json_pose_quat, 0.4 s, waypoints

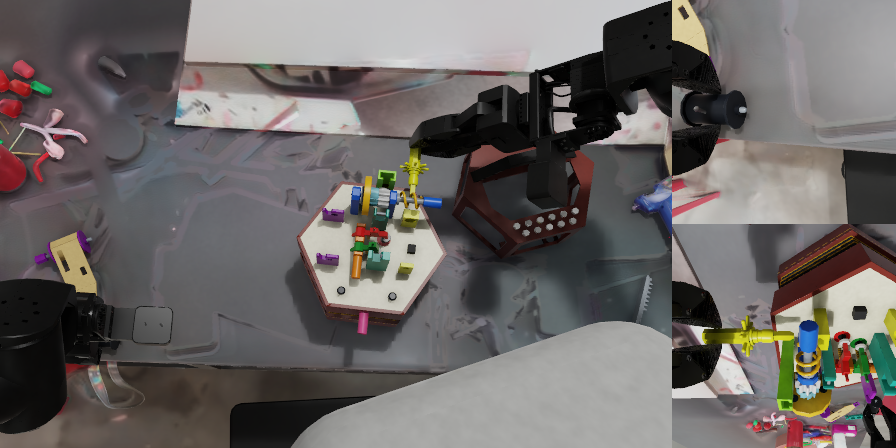R 514 -85 158, 11 71 -70, 12 69 72, 16. L 277 420 22, 3 18 -98, -100 7 -2, 31. Camera 151 56 914, 31 -2 -95, -5 -100 0
{"right": {"position": [0.514, -0.085, 0.158], "rotation": [0.029, 0.075, 0.918, 0.388], "gripper": 0.016}, "left": {"position": [0.277, 0.420, 0.022], "rotation": [0.071, -0.679, 0.729, 0.054], "gripper": 0.031}}

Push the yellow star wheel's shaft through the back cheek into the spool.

{"right": {"position": [0.503, -0.083, 0.158], "rotation": [0.029, 0.076, 0.918, 0.389], "gripper": 0.000}, "left": {"position": [0.276, 0.419, 0.022], "rotation": [0.069, -0.678, 0.729, 0.055], "gripper": 0.000}}
